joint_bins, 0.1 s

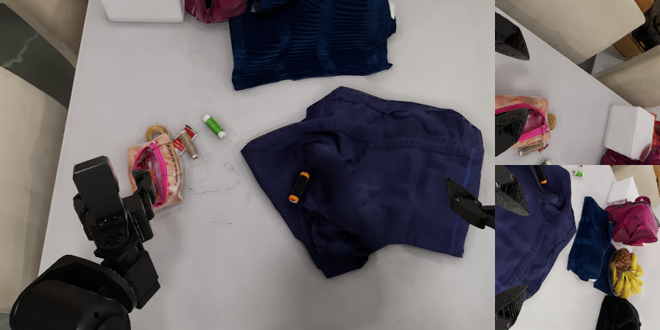R joints 18 -6 -28 -154 18 70 59, 385 -335 183, 80 22 -55, 26 -96 1, 92. L joints -7 0 4 -133 43 87 49, 495 223 126, 73 14 -67, 15 -99 -4, 66. Camera 200 59 958, 31 -7 -95, -21 -98 0

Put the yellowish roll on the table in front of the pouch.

128 128 128 128 128 128 128 255 105 128 123 164 158 126 160 182
